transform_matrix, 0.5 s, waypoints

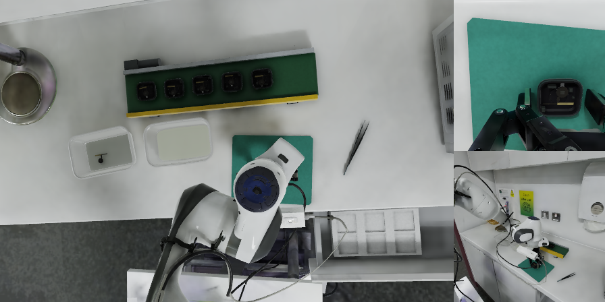R 483 -162 18, 0 -1 -100, -7 100 -1, 65. Camera 549 -210 917, -1 17 -99, 0 -99 -17
matrix: -0.998 -0.069 0.000 0.483 -0.069 0.998 -0.008 -0.162 0.001 -0.008 -1.000 0.018; gripper: 0.065

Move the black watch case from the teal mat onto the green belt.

matrix: -0.998 -0.065 0.001 0.483 -0.065 0.998 -0.005 -0.162 0.000 -0.005 -1.000 0.017; gripper: 0.024
